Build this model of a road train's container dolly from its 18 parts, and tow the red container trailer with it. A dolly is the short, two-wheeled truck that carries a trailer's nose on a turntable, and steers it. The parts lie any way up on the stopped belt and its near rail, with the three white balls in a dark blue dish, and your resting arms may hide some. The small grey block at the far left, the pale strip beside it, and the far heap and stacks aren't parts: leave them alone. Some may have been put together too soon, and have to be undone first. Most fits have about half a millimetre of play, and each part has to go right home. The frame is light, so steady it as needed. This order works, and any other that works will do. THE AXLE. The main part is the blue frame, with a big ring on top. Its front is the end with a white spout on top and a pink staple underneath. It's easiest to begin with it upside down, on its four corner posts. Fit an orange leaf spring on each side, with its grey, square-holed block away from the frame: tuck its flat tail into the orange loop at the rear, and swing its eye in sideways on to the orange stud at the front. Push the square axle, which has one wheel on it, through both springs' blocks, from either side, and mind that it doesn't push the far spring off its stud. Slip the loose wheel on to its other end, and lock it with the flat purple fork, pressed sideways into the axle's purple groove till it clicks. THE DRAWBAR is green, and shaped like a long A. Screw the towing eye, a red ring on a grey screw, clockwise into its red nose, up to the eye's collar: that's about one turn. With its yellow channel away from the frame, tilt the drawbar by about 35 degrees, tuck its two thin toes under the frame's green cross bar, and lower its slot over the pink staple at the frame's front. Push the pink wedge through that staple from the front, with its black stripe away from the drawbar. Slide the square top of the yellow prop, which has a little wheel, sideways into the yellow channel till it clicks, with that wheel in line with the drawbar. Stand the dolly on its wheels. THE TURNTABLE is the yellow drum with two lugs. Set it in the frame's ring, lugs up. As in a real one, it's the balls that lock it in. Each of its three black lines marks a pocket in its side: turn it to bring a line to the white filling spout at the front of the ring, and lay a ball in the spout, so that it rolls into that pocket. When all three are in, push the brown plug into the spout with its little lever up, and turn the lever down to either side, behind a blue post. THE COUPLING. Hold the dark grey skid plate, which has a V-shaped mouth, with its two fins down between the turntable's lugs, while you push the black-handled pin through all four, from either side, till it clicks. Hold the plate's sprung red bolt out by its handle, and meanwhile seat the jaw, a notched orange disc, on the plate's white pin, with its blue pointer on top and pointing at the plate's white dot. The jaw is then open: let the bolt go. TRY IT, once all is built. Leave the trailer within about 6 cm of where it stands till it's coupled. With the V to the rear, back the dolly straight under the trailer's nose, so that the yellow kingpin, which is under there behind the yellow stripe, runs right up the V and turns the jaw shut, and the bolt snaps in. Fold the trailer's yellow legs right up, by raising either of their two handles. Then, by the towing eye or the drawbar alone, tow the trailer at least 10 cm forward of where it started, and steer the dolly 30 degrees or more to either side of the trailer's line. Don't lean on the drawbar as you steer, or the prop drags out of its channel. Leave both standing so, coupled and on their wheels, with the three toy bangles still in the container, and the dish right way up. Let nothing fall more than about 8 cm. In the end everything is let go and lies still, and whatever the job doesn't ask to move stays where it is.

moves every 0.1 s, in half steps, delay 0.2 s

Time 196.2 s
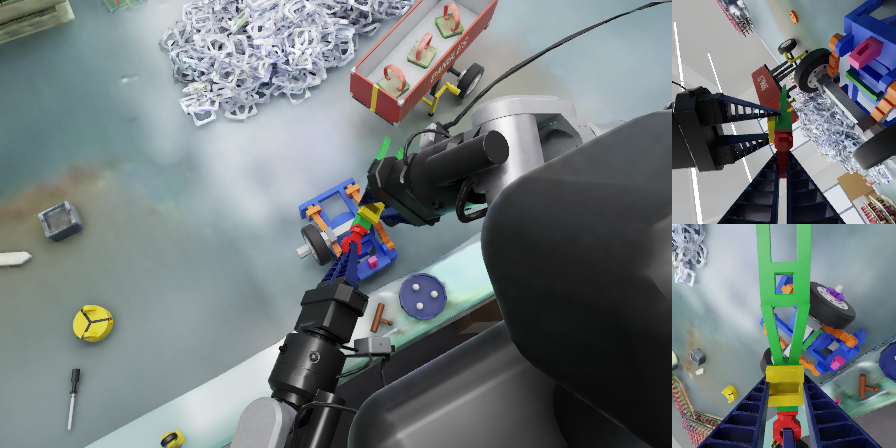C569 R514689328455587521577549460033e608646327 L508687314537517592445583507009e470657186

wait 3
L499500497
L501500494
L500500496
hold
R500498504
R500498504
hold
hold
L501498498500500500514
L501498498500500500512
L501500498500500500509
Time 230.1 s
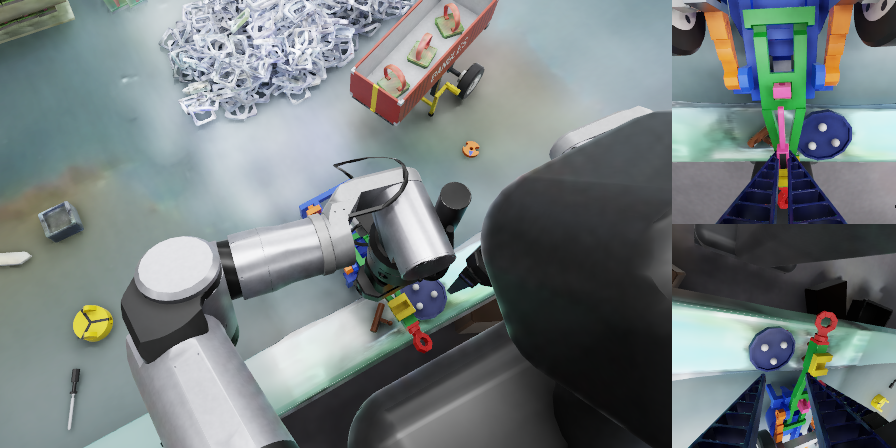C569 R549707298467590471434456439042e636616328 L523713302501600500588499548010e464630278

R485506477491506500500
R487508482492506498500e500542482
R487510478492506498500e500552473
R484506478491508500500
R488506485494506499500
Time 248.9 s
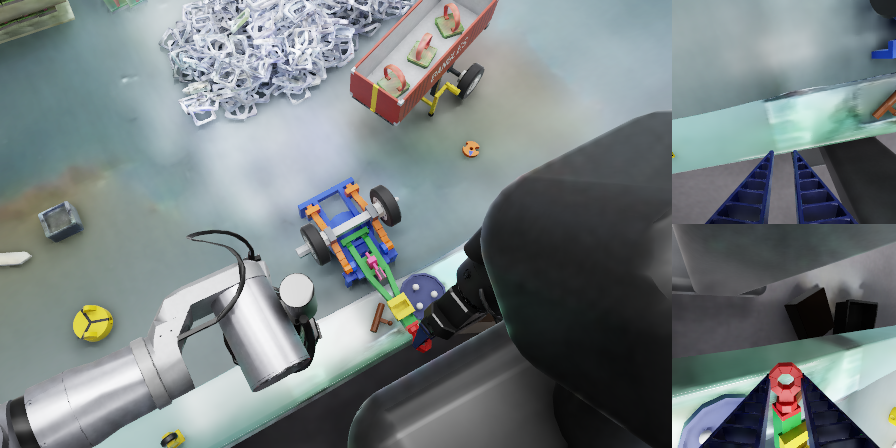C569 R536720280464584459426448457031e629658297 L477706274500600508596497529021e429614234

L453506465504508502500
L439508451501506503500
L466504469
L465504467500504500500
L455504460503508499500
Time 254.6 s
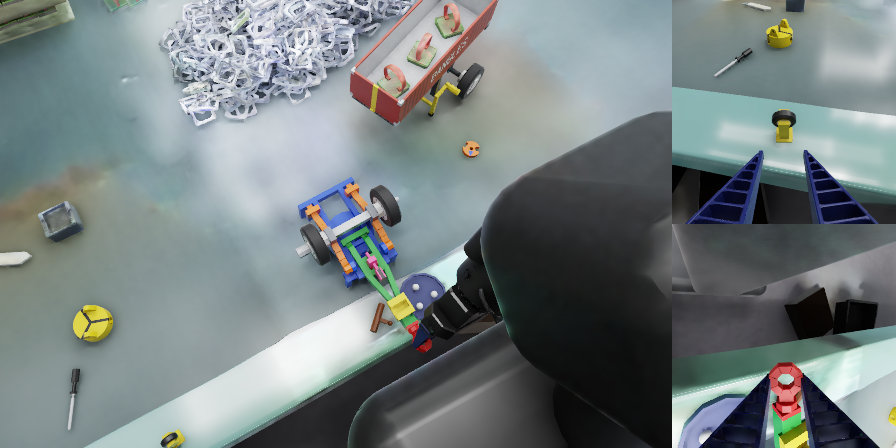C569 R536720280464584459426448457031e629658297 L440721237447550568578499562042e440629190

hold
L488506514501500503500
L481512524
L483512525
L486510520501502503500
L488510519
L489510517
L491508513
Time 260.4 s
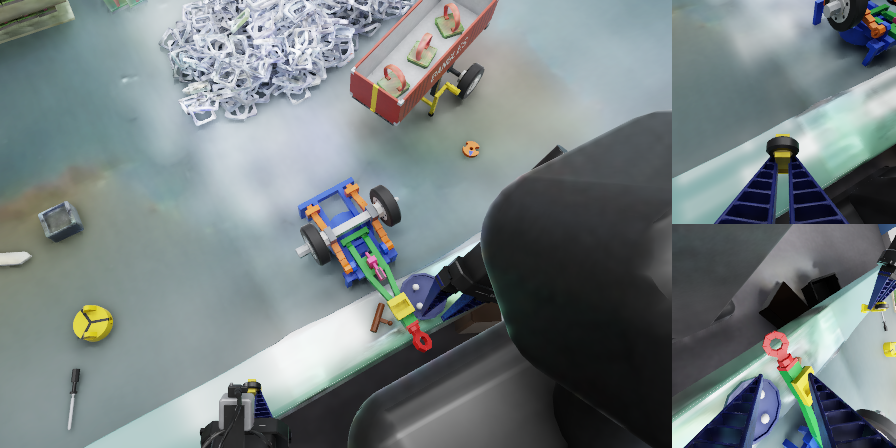C569 R539710290442565450421440513047e634659281 L471713265502564577600503495012e432614197

R497504514470524501500e482514478 L559488534499534493490
R499504515470522503500e479516480 L558488536502536492490
R500504513470522503500 L556490535504536493490
R500506513469520500500 L556490535503534495490
R498504513468520502500 L558490536503536495490
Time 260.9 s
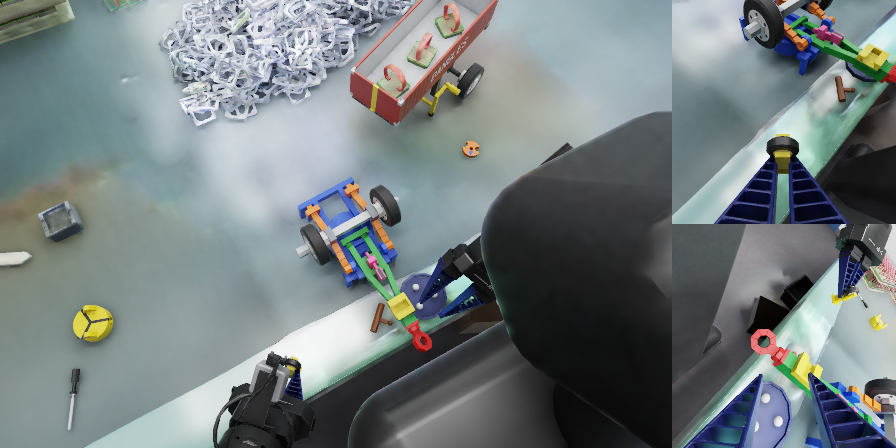C569 R539711293431550448428446544047e631662278 L487711273531563571593496463012e430613202

R496504516468518502500 L560488537505536494490e498522521
R499504515468518502500 L558490536507534495490e501528521
R499504515468516502500 L561492535510532494490
R500504513466514501500 L560492537510534494490
R496502512479508501500 L533494523505520498490
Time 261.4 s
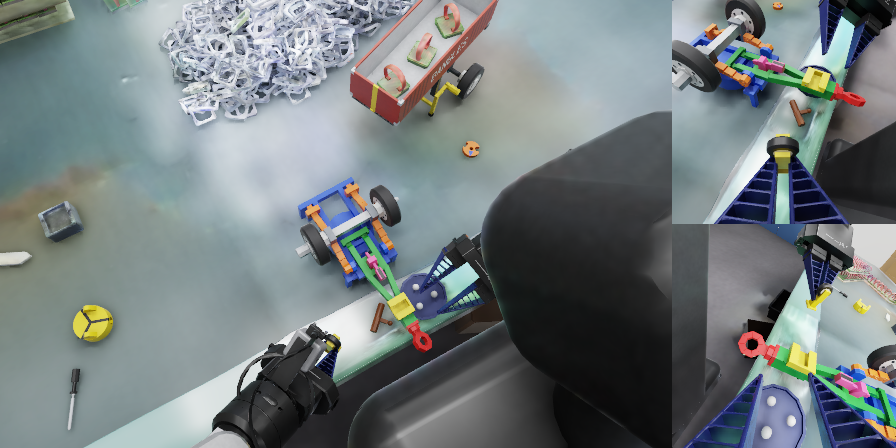C569 R539712296422534447437462568047e628664278 L504708281556558560576493436012e430618209

R497502510482508500500 L530494524509518500490
R497500510477510502500 L545496523510524498490
R497502510479508501500 L539494524508520497490
R497502510482506500500 L530496520507514499490
R498500508486504502500e503496520 L527496518507514499490
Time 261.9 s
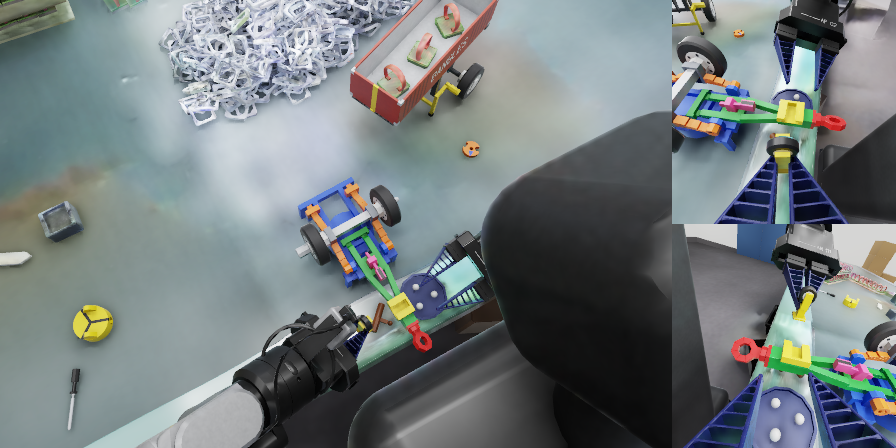C569 R539713298418523448443477579047e625665281 L515707287569552550561496421012e431625215

R499500506488504501500e506494519 L524498514505512498490
R499504502489502499500 L516500513504508500490
R496500503491502500500 L514500507503508499490
R498500504493502501500 L512500506503506499490
R497500501493502501500 L510500507503504499490
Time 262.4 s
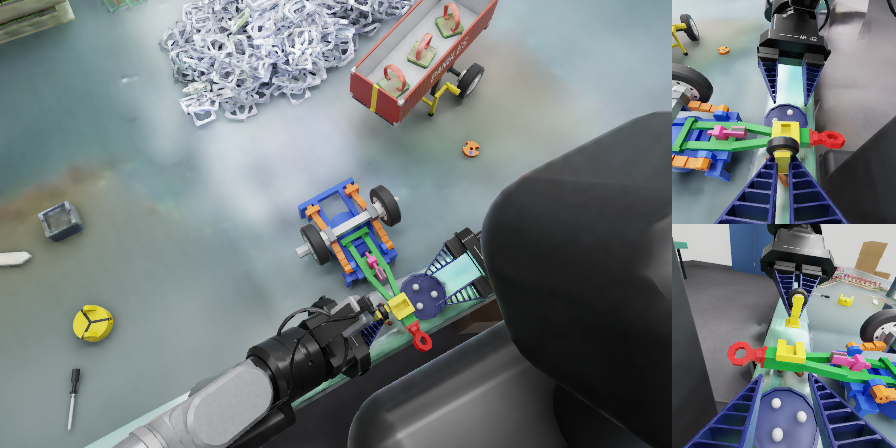C569 R538713299416517448446486583047e625665284 L521706290574549545552500415012e432630219

Re509494513 L509500505
R497498505484504501500e503494524 L504500504
R500504509471506499500
R499504506479504498500
R498502504493502501500
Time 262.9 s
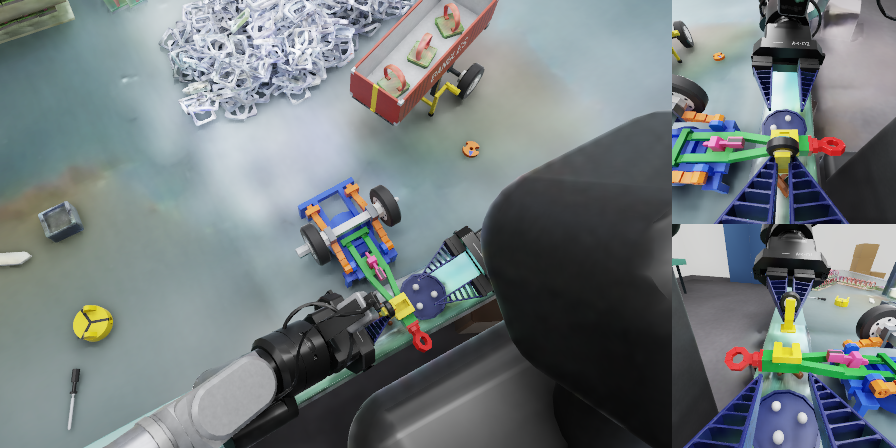C569 R538713301414510449449497586047e625664287 L522706292575548545551500414012e432632221

hold
hold
R497498501
R497498501
hold
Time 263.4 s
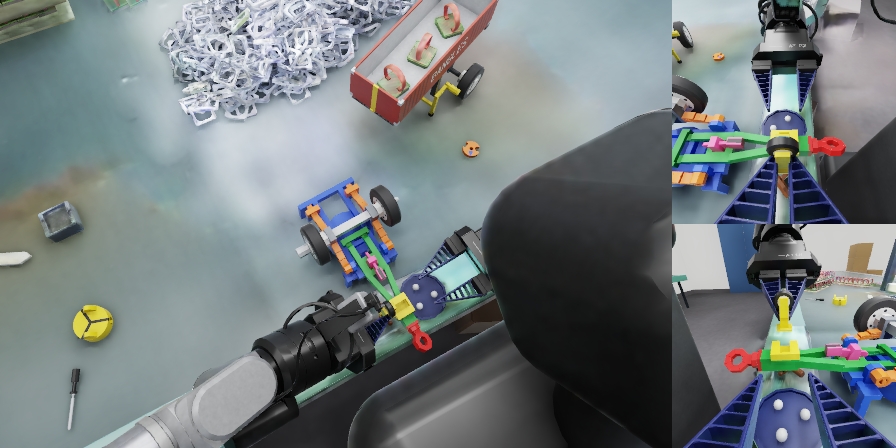C569 R538713301414508450450500586047e623665288 L522706292575548545551500414012e432632221

hold
R483500489
R471500483
R474500480
R482502486e506496505
R484502487e511494510
R487504487
R488502489
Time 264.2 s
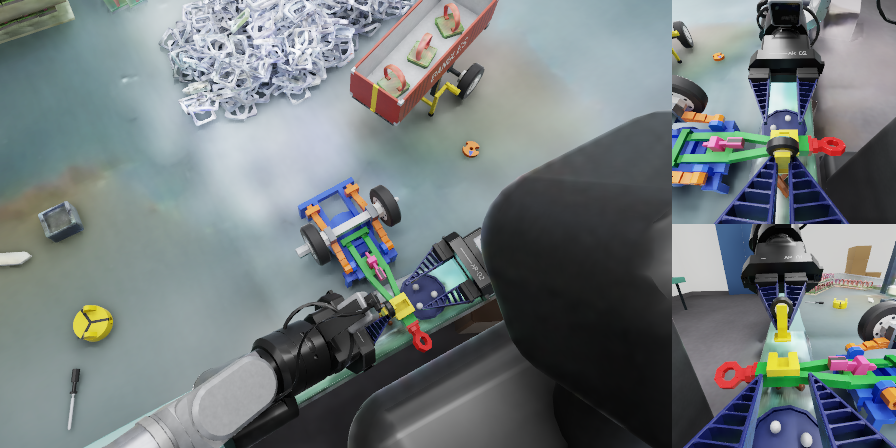C569 R532713298414508450450500587047e622665288 L522706292575548545551500414012e432632221

R488502492
R490500493e506494514
R490502493e509492518
R491504491
R492502494
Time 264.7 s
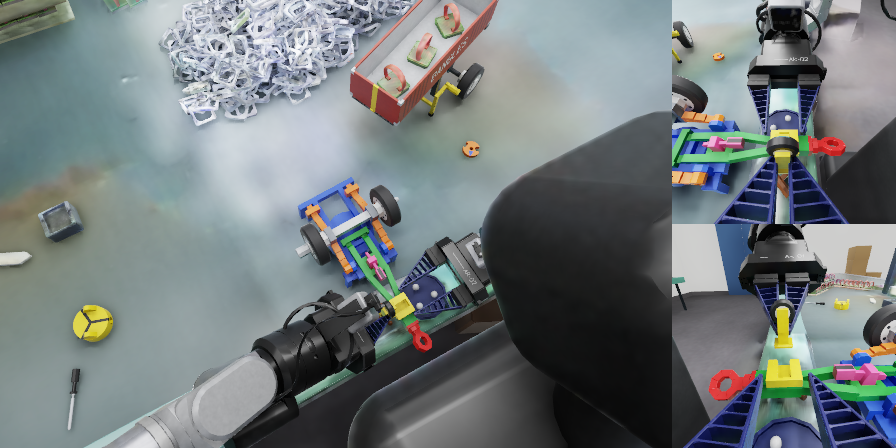C569 R529713296414508450450500587047e623664289 L522706292575548545551500414012e432632221

hold
Re504496511
Re504496511
hold
hold
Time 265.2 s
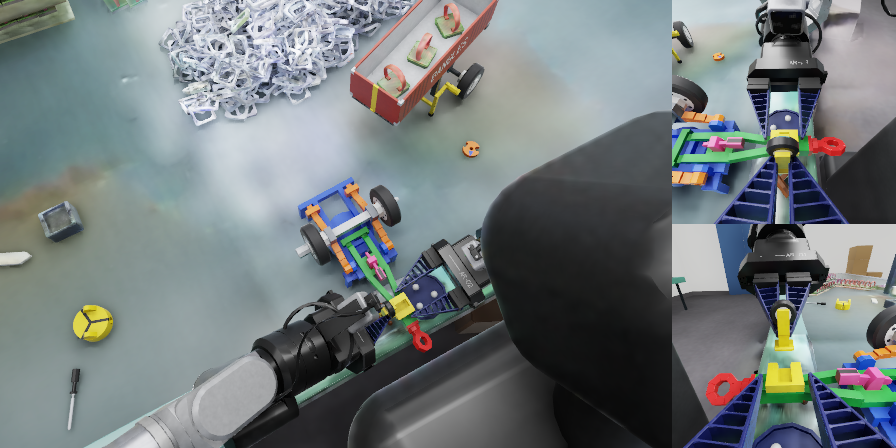C569 R528713295414508450450500586047e624664290 L522706292575548545551500414012e432632221

hold
R500498500498500499460
R500500500498500499460
R500500500500500500465
R500500500500500500465
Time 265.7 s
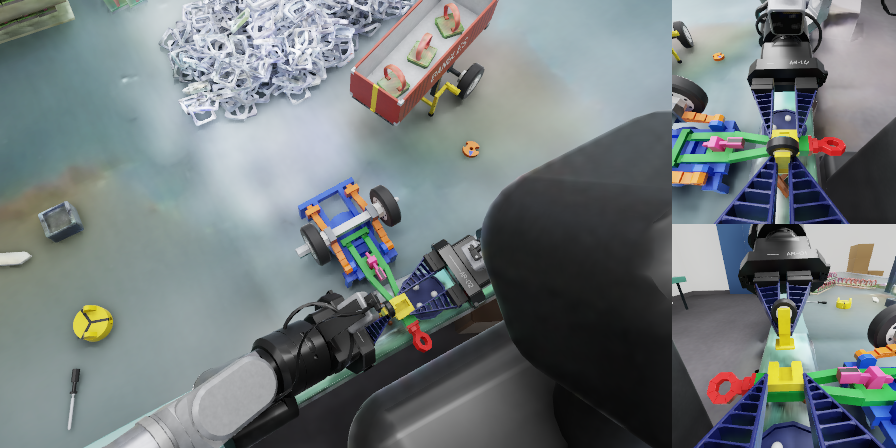C569 R528714295414508450450500586036e624664291 L522706292575548545551500414012e432632221

R500500500500500500465
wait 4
L500508500
L500514500503502499490
L499516497
L498510499
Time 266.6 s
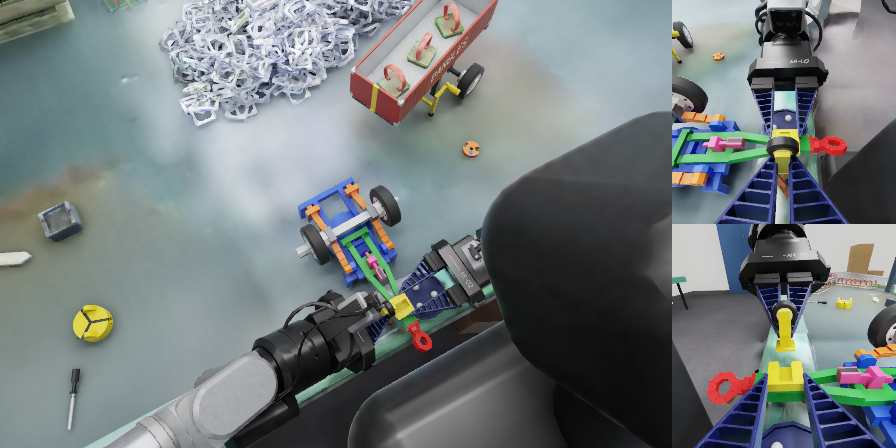C569 R528714295414508450450500586036e624663291 L523707292576548544550502413012e433633220

L500508500
L500510500
L501512498
L501512498
L501506498
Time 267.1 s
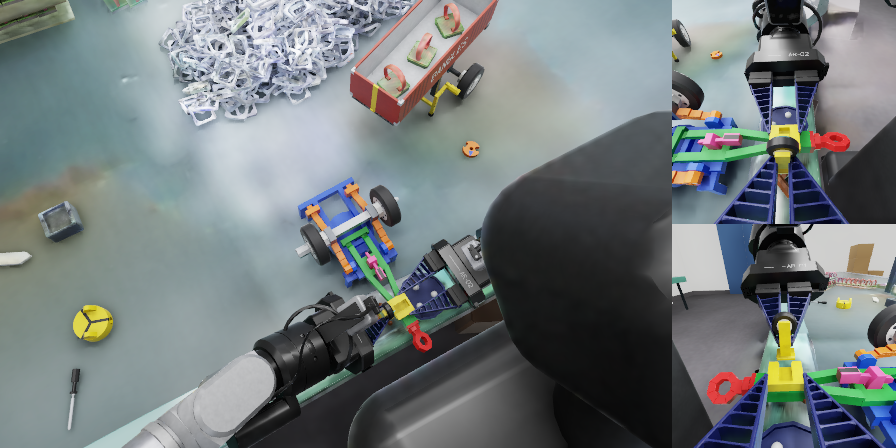C569 R528714295414508450450500586036e624663291 L522710292576548545550502413012e435636218

hold
hold
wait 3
L504500502
L509500505
L508500506
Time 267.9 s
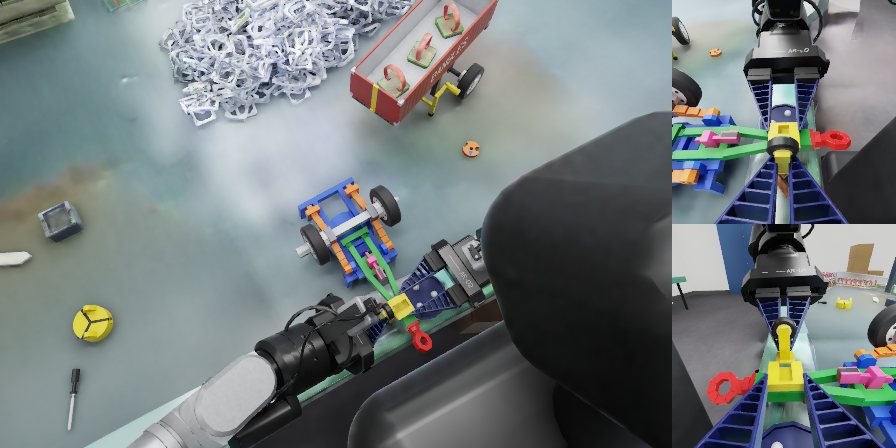C569 R528714295414508450450500586036e624663291 L523711292576548545550501414012e435637218

L508500506
L510500507500500500490
L511500505
L511498505
L500500500
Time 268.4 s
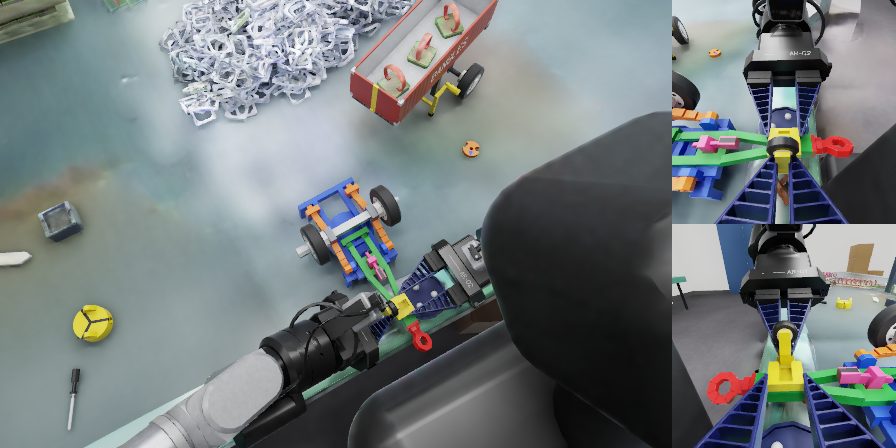C569 R529714295414508450450500586036e624663291 L525711293576548545551500414012e435637221

L500500500
hold
hold
hold
hold
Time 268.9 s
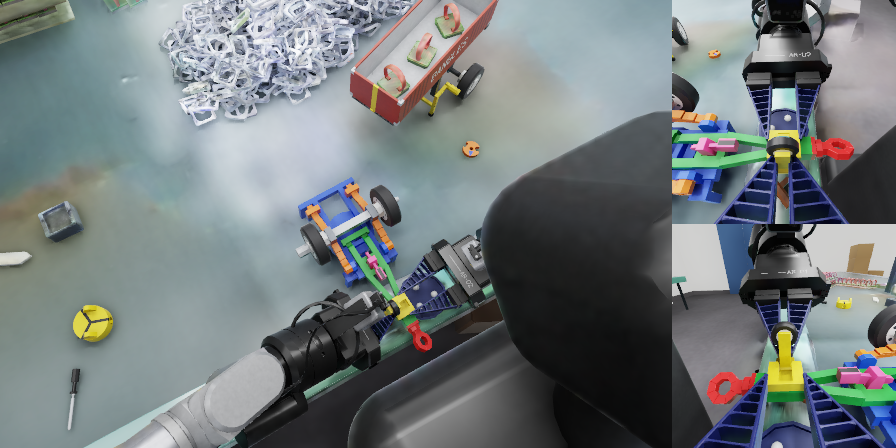C569 R528714295414508450450500586036e624663291 L525711293576547545550500414012e435638221

L500500500500500500514
L500500500500500500514
L500500500500500500511
hold
hold
hold
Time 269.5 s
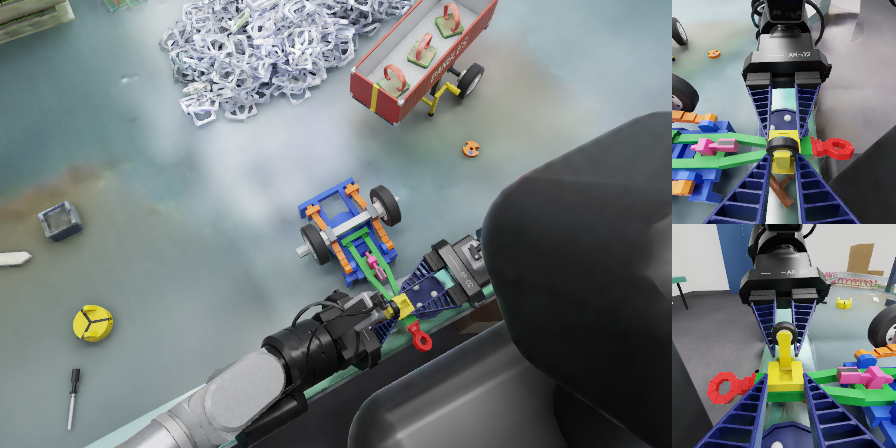C569 R528714295414508450450500586036e624663291 L525711293576548544550501414024e435638221

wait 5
R500500500500500500514
R500500500500500500507
R502500501500500500505
hold
hold
hold
hold
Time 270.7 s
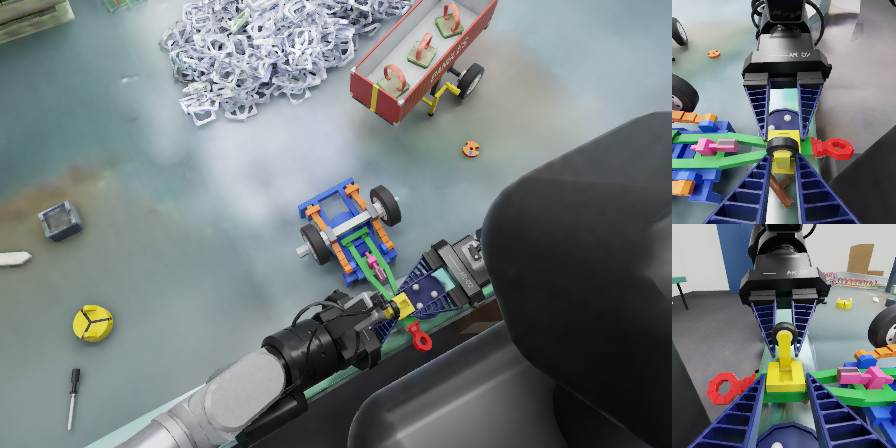C569 R528713295414508450450500586042e625663291 L525711293576548545550501414024e435637220

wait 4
R521498513 L486492493
R541496525 L474484485
R551498532 L470478480
R551496532e522476531 L471476478
R530498520e517480529 L453480492491488504500
R508504502 L438482507482478509500
R496502496 L462486508491488509500
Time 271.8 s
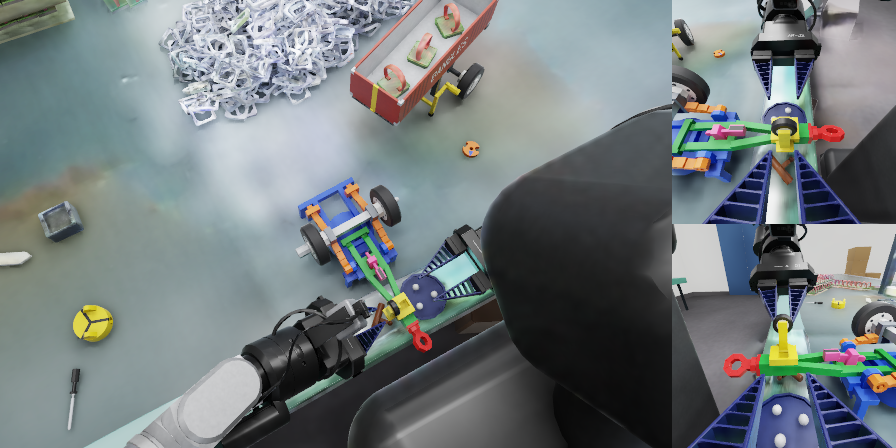C569 R540712302414508450450500587042e628660295 L516707290573550546554498416024e433630216

R498500499 L462486503491488509500
Re506490514 L446484504486480511500
Re507488517 L431480512486476515500
R499502497 L427482508483474516500e497404541
L422482508485472517500
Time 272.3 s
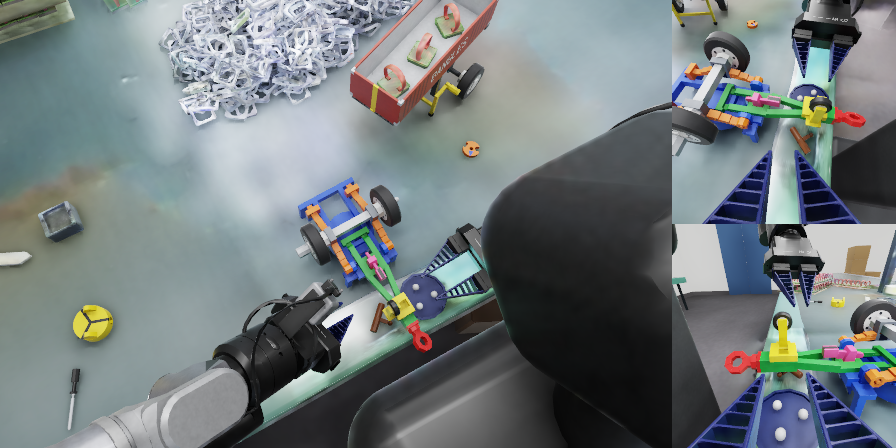C569 R539713301414508450450500586042e629658297 L502703292560562551569493428024e427611224

L426480509484470514500
L423478510484466514500e502458470
Re506486519 L417478509483464516500e503458468
Re507486522 L419478509484464514500e504462471
R502504496 L432478506487470512500e504470475
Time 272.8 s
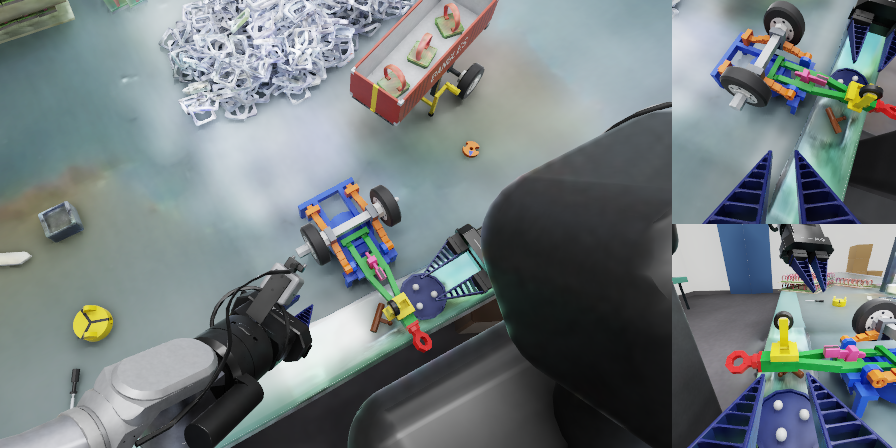C569 R539712302414508450450500587042e630658298 L485700295539574555584496446024e427597226

L456482507495480506500
L482492504496492503500
L485494503496494503500
L480494503498490504500e500504487
Re504488518 L478494504498490504500e499508479
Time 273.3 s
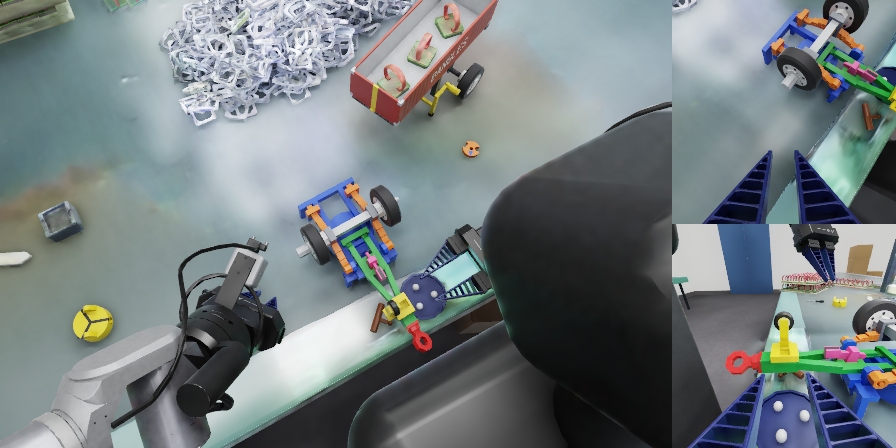C569 R539712301414508450449500586042e630656301 L474697296525580555592498462024e428592221

Re503486520 L487496500497492501500
R504502497 L488496501497494501500
L488498501497494501500
L487496503499494502500
L486496502499494502500e499510484
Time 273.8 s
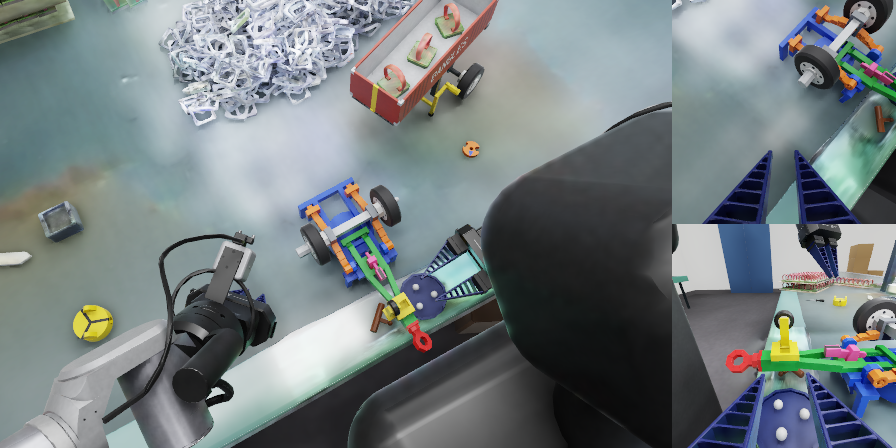C569 R539713301414508450449500586042e631655303 L469696297519582555595499468024e428593219

L488496501e499512484
L494500499
Re501492512
Re501494512
hold
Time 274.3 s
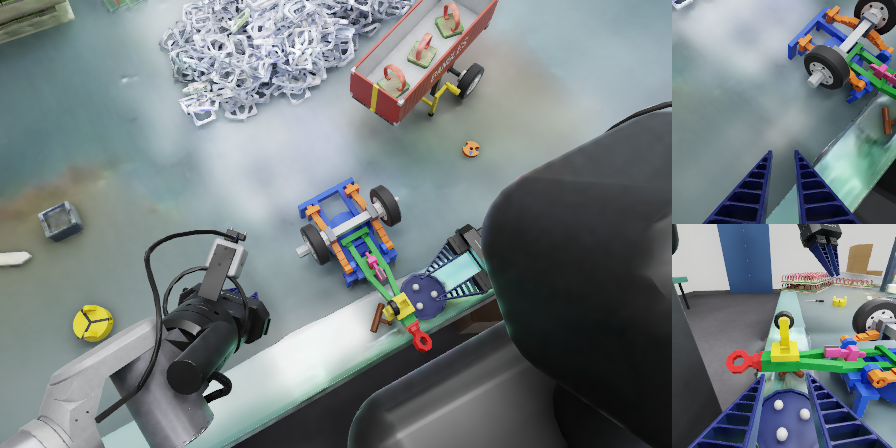C569 R539712301414508450450500587042e631654303 L467695297517582555596500471024e428593217

hold
hold
hold
hold
hold
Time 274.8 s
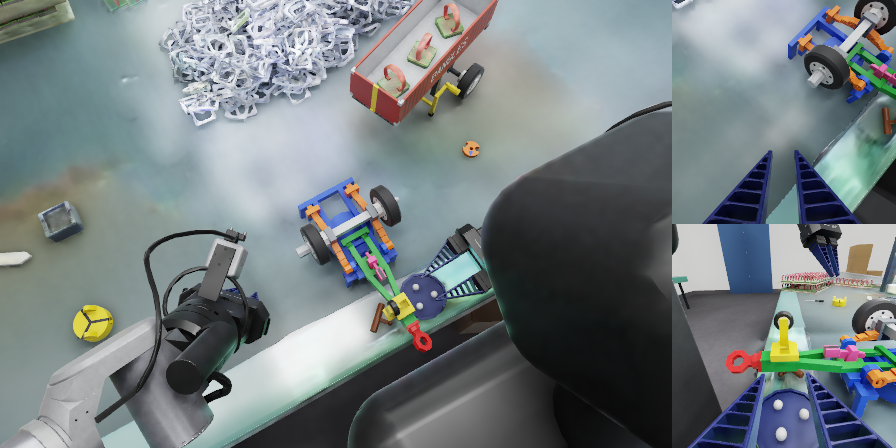C569 R539712301414508450450500586042e631654304 L467695297517582555596500471024e428594218

hold
L529502504491486500536
L557504507480474499536
L584498511479476496522
L576498514479476496500
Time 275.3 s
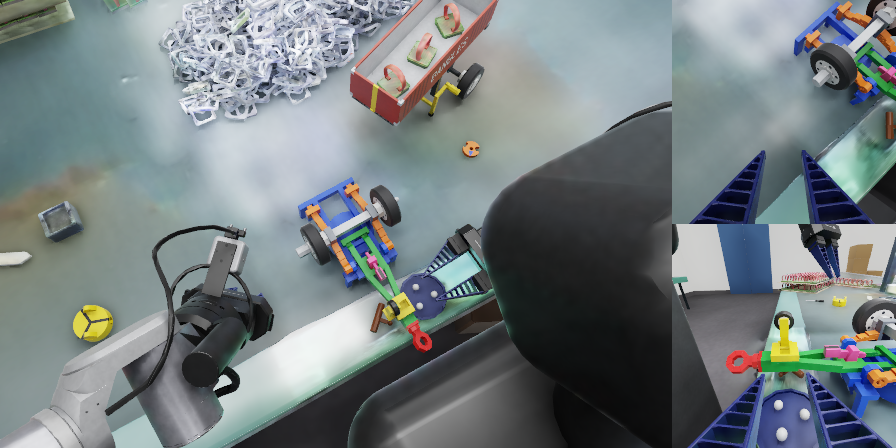C569 R539712301414508450450500586042e631654304 L472696297511586550598497482056e428596225

L576498514479476496500
L571498516480476499500e530540605
L570500517480474499500e538540602
L571502514479472496500
L568500516480474499500
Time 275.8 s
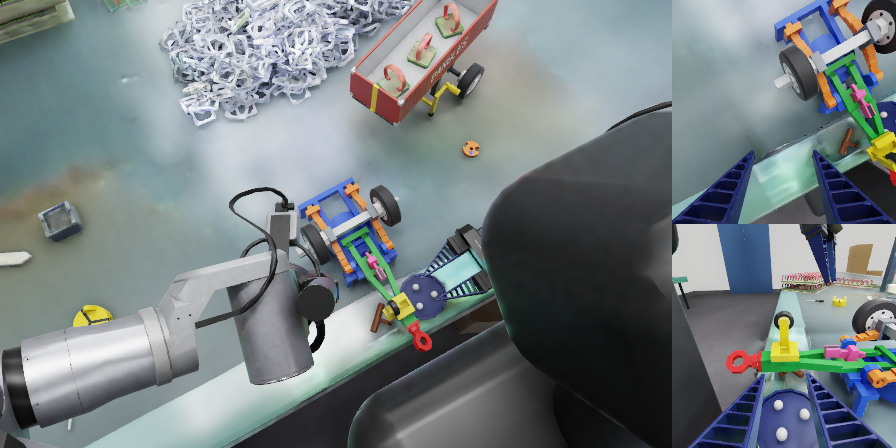C569 R539712301414508450450500586042e631654304 L490697299503595532599493509060e434604251

L567500518480474499500
L568500516480474499500
L568500516480472499500
L568502516480472499500e566532556
L568502516480472499500e566534547
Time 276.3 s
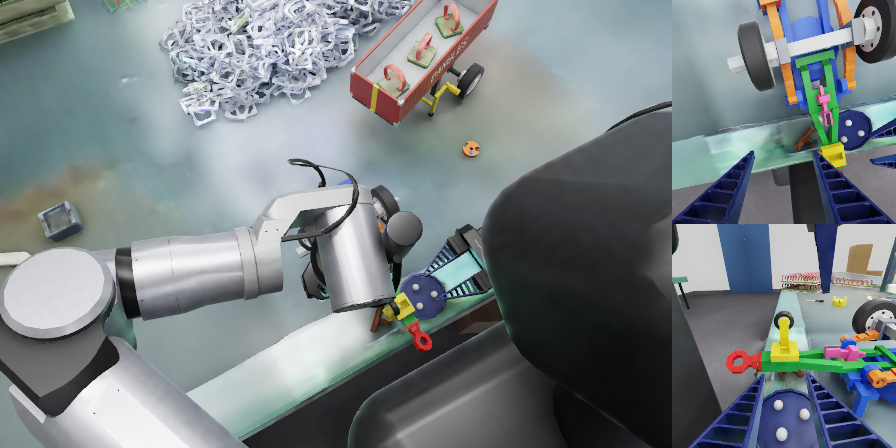C569 R539712301414508450450500586042e631654304 L509698301499599513594496535060e449612272

L554530509484478496500
L535552506490484497500
L521550499491490500500
L519534485
L514526476
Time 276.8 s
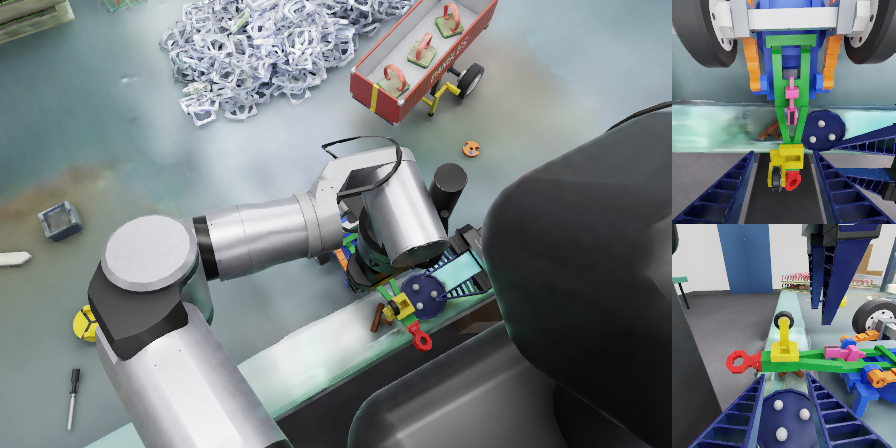C569 R539712301414508450450500586042e631654304 L521705304500600500586500551060e461619280

L514522471
L510514480
L509508482
L511506483
L511506483
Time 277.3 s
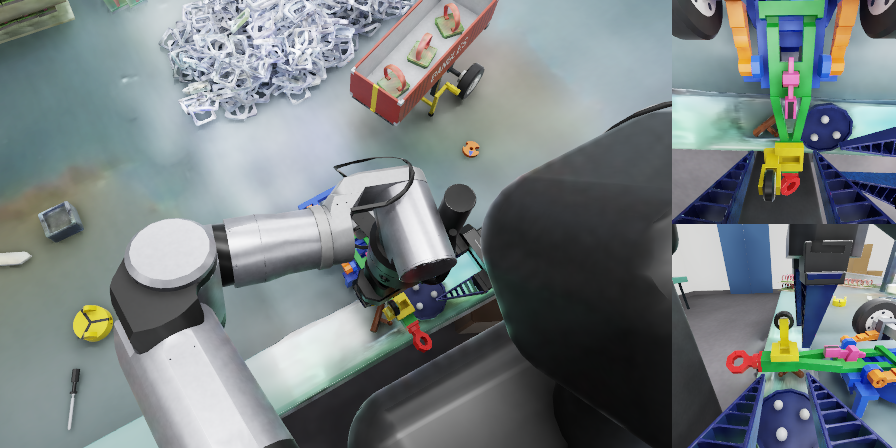C569 R539712301414508450450500586042e631654304 L523710299500600499586500552060e463623281

L508504484
L507504486
L507504486
L506504488
L505504489
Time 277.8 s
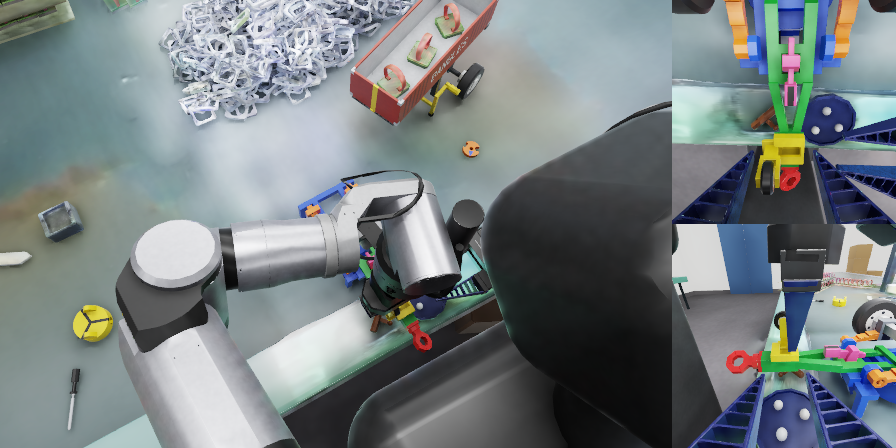C569 R539712301414508450450500586042e631654304 L525711296500600499586500552060e464624281

L504502493
L502500496
hold
hold
hold
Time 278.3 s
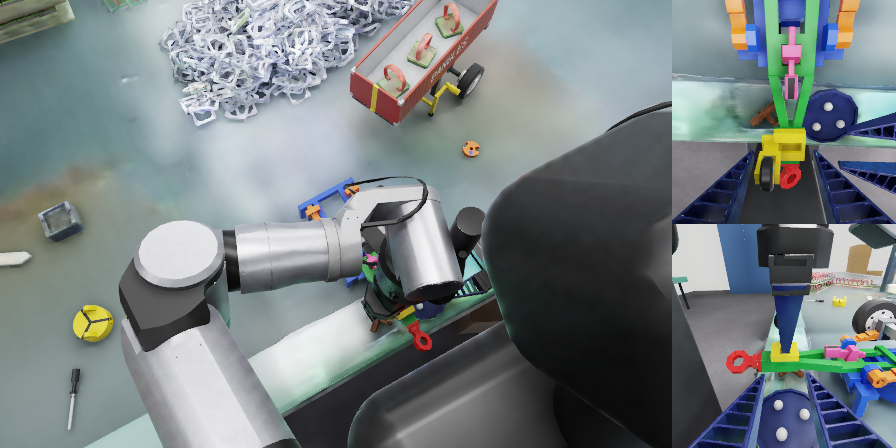C569 R539712301414508450450500586042e631654304 L526711294500600499586500551060e464625281

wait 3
L500506500
L500512500
L501512498
L500512500
L500512500503498499500
L500512500
L500508496
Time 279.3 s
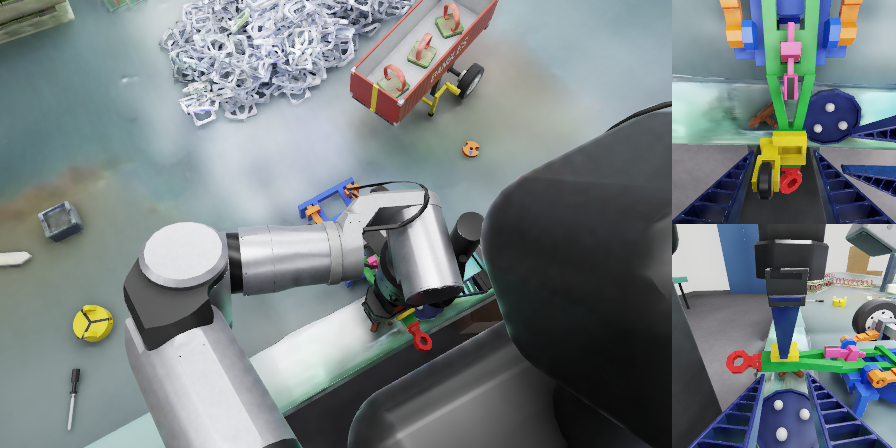C569 R539712301414508450450500586042e631654304 L526714294500600501586500551060e464626280

hold
hold
hold
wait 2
L503500504500500500460
L506500505500500500460
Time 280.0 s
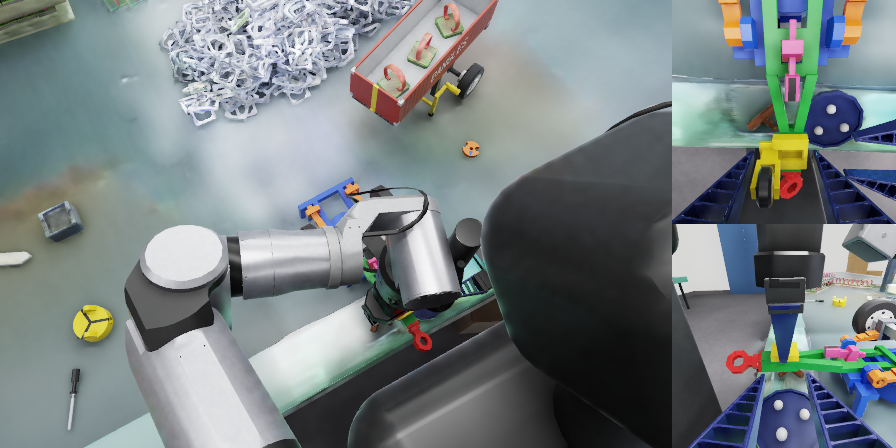C569 R539712301414508450450500586042e631654304 L526715294500600501586500551060e464627280

L508500506500500500460
L506498505498500499473
L506498505498500499476
L510498507500500500476
L506498505500502500476
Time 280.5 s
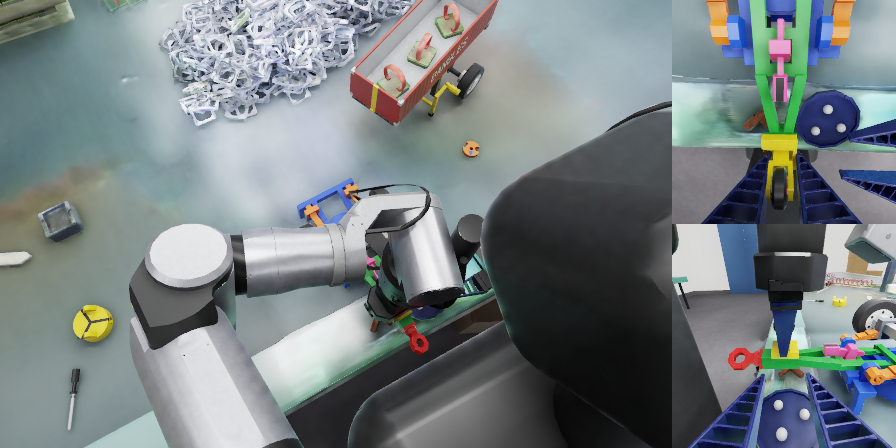C569 R539712301414508450450500586042e631654304 L527715295500600500586500551025e465627281

L503498504
hold
L501498503
hold
hold
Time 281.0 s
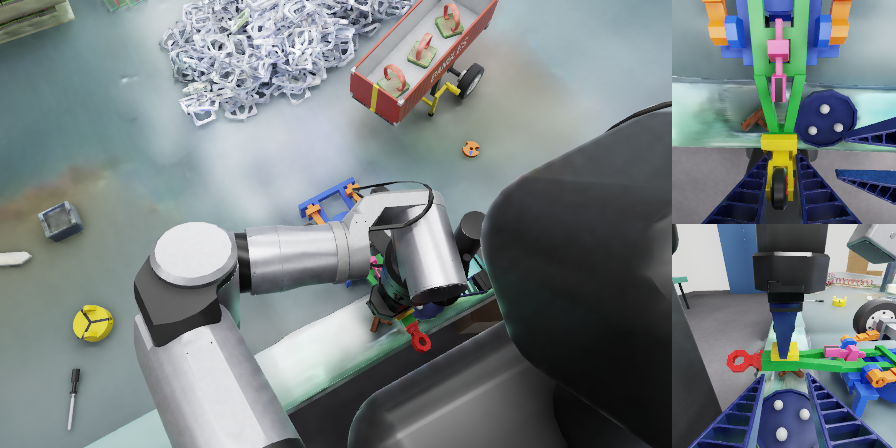C569 R539712301414508450450500586042e631654304 L528715295500600500586500551025e466627281

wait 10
L500500500500500500514
L500500500500500500514
L500500500500500500511
hold
hold
hold
hold
hold
hold
hold
hold
L500480500
L500458500
L503444504
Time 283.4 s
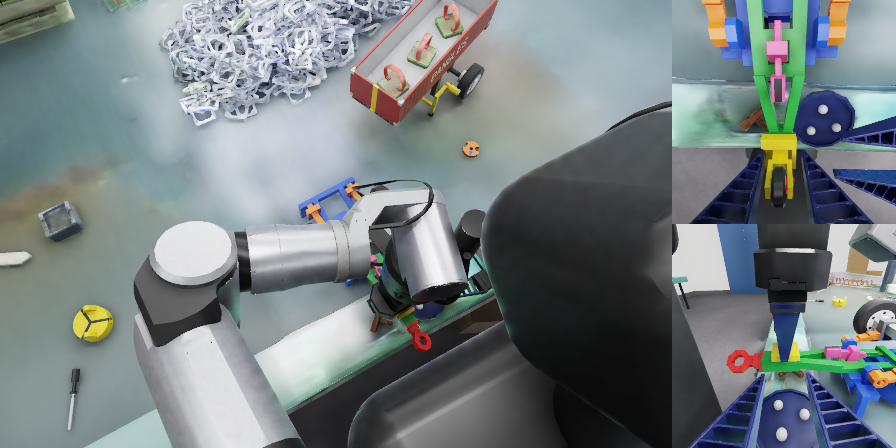C569 R539712301414508450450500586042e631654304 L528714295500600499586500551038e466626281

L502444501
L502446501
L501446503
L472464506510500494540
L442482509518500487540
